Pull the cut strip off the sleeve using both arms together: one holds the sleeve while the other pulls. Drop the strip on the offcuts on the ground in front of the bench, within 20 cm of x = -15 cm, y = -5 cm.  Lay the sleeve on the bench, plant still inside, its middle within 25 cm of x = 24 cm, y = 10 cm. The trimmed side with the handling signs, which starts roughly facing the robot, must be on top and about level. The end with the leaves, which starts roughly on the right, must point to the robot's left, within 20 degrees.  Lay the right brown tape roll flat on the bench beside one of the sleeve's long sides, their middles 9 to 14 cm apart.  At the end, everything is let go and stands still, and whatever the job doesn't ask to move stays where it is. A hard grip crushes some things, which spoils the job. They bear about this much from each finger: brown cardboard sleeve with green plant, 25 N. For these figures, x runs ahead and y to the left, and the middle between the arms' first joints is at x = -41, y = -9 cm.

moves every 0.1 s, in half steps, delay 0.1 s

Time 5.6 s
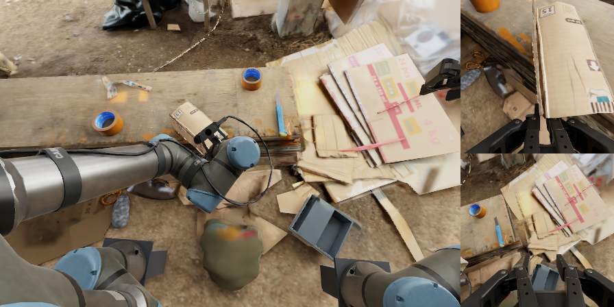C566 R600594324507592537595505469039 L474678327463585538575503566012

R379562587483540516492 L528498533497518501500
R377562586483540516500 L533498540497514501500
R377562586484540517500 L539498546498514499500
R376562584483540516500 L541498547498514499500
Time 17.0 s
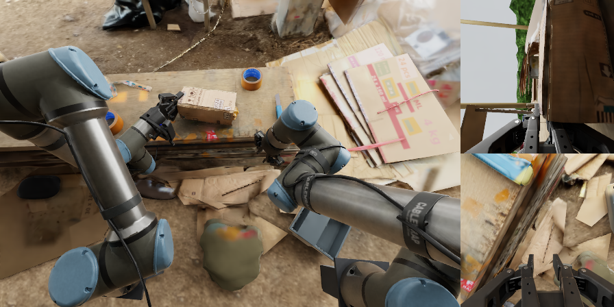C566 R524682329487599506559513421035 L448665384557511581499599487012

R518418620505444473505
R511440642512438482500
R503468660517432489500
R498476669520430492500
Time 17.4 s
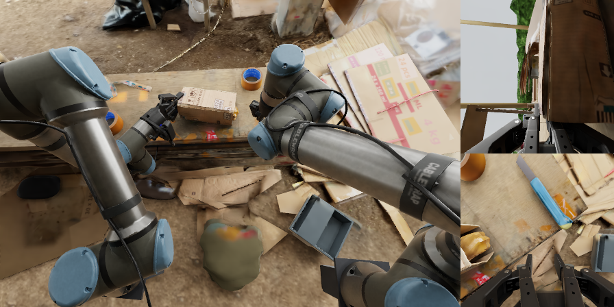C566 R526667353500600508586504449040 L448665384557511581499599488012

R497484673522430493500
R497482673522430493500
R496484670521432495500
R497486668521434495500
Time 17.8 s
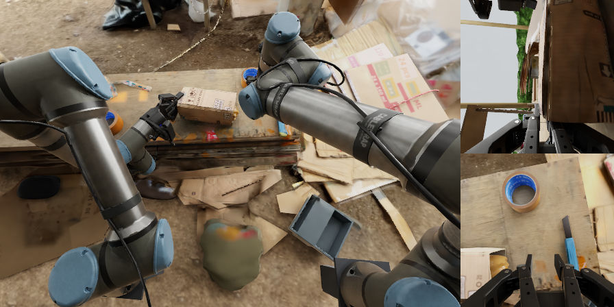C566 R525663385498598521600504492040 L448665384557510581499599488012

R498502648515448497500
R500514632511460497500
R503532601505478498500
R504538582503488499500
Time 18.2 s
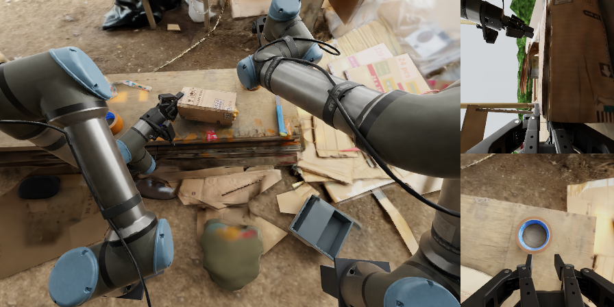C566 R525664412492595529597501523040 L448665384557510581499599488012

R505534550
R503522533
R502510513
R499504506
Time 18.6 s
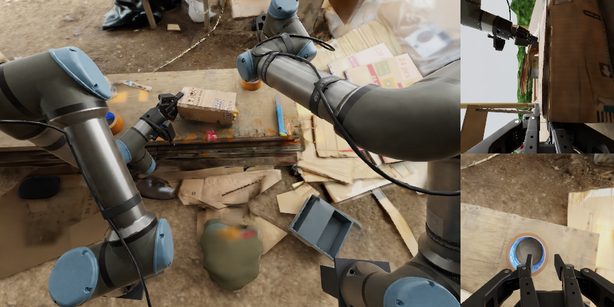C566 R526669421492595529596500526040 L448665384557510581499599488012

hold
hold
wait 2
R505502496 L500500500500500500514
R511504492 L500500500500500500514
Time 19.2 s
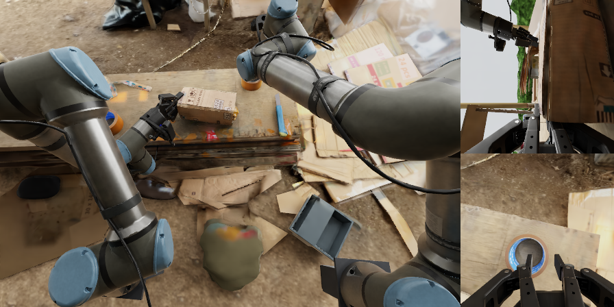C566 R526669422492595529596500527040 L448665384557510581499599488013

R514516491 L497498501500500500512
R514522494 L494498499
R508536502 L478498490
R502548508 L461496484
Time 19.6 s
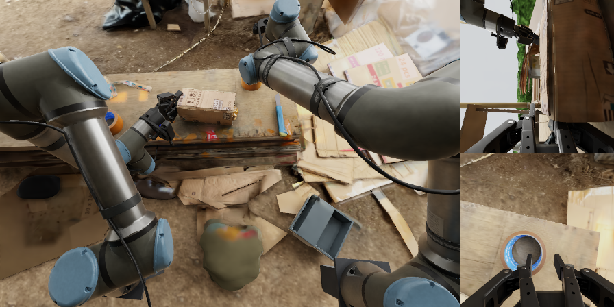C566 R528673421492595529596500527040 L447665384557511581500599487026

R497552514 L441484475495500504540
R496548516 L431472472492500507540
R498536512 L427448470480500516540
R498524508 L431434472471500521540
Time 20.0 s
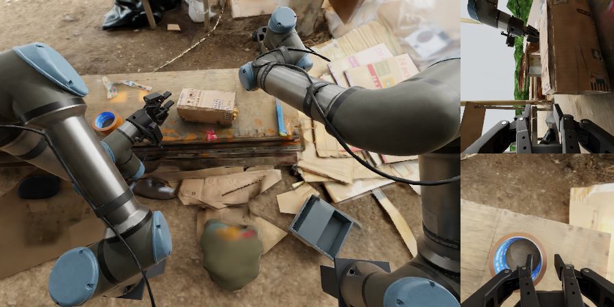C566 R528682423492595529596500527040 L436662379557516581497598483046

R500510504502500501460 L451436476473500522535
R498504504502500501460 L466452484480500516523
R500502500500500500461 L484476492491500509511
R500500500500500500478 L493488496
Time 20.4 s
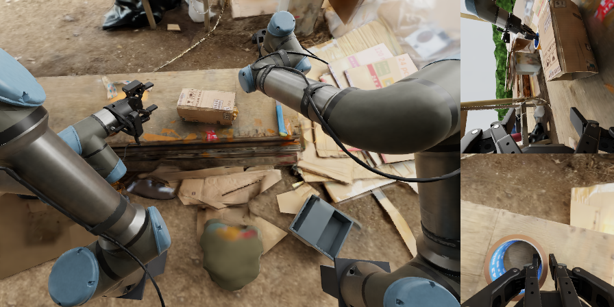C566 R527684424491595530596500527017 L428653376554535577486594468087

R496490498500500500488
R492482498500500500488
R487462495500500500488
R479442498
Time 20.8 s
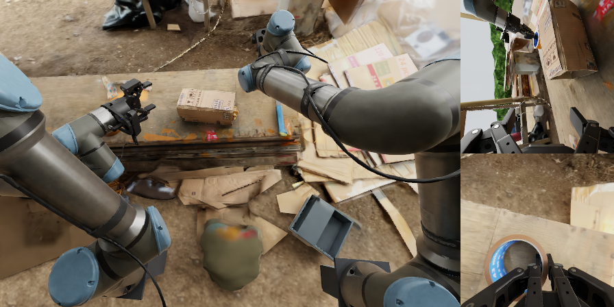C566 R527683423492595529596500527012 L427652375554535577485593467087

R481444497
R485458499
R494478499
R497488501
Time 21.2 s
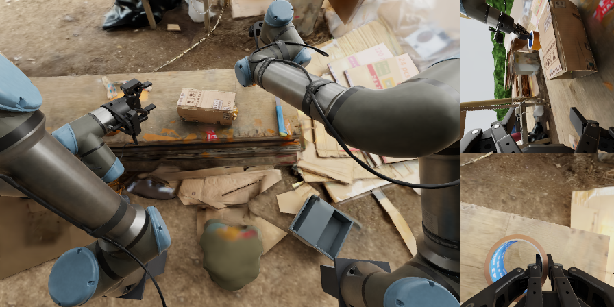C566 R524675422491595529596500527012 L427652375554535576485593467087

R500494500
R500494500
R500494500
R500494500
hold
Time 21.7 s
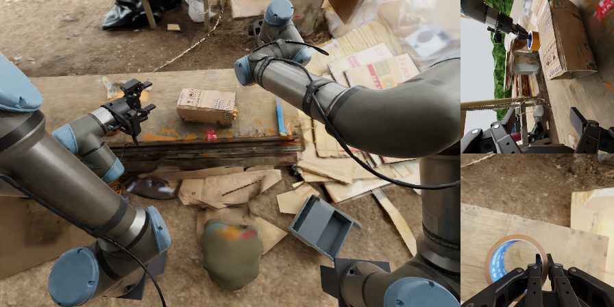C566 R524674423491595530596500527012 L427652375554535576485593467087

hold
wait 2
R487500495
R475500491
R444502482
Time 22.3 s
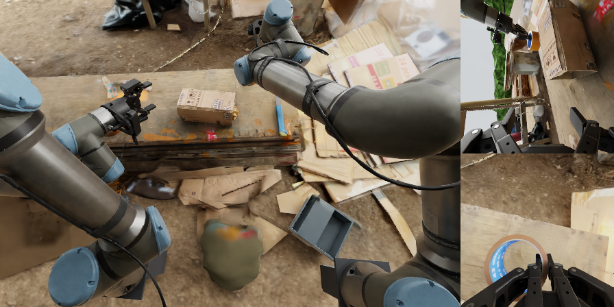C566 R522674422491595530596500527012 L427652375554535576485593467087

R423502475
R390502464
R375504458
R379514458
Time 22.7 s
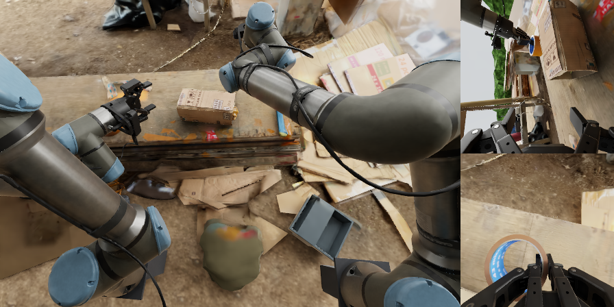C566 R507674417491595530596500527012 L427652375554535576485593467087

R394520464
R425532474
R443540479
R472540489
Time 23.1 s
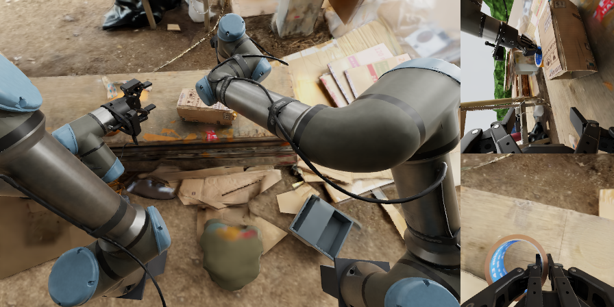C566 R489677410491595530596500527012 L427652375554535576485593467087

R485538494
R498526499
R499520497
R501512498
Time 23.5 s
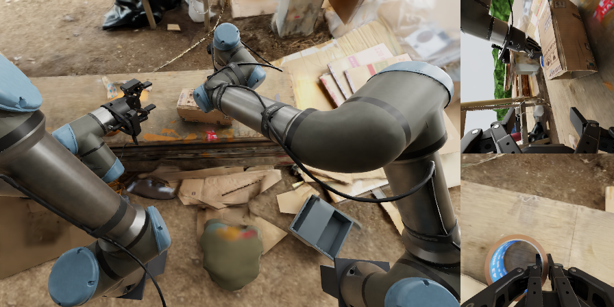C566 R486682409491595530596500527012 L427652375554535576485593467087

R500510500
R500506500
R500506500
R500504500
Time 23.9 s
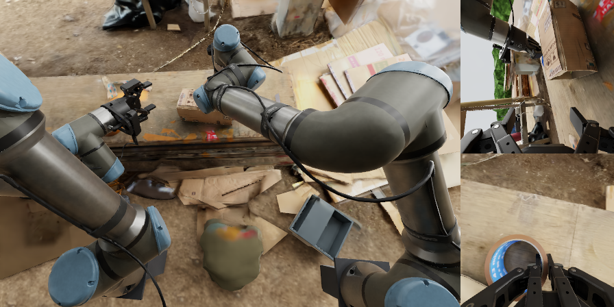C566 R486683409491595530596500527012 L427652375554535576485593467087

R500504500
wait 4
R499500502500500500520
R500500500500500500520
R500500500500500500520
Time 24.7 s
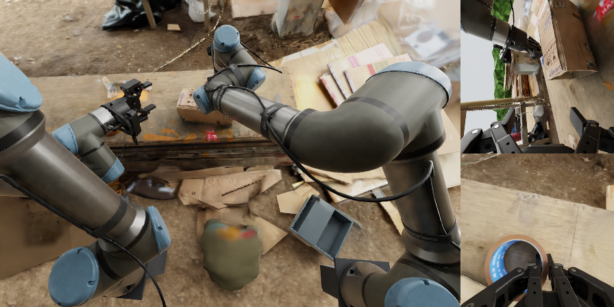C566 R486683409491595530596500527017 L427652375554535576485593467087

R500500500500500500510
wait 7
R501496498
R502492496
R503470490
